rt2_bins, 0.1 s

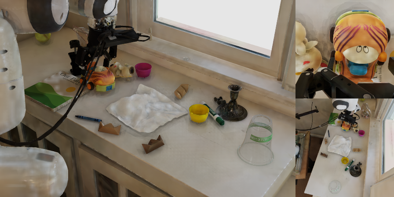R 593 143 50, -9 16 -98, -91 38 14, 88. Camera -409 -484 696, 77 33 -54, 40 -92 0

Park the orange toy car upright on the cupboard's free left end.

0 128 128 128 128 128 128 1
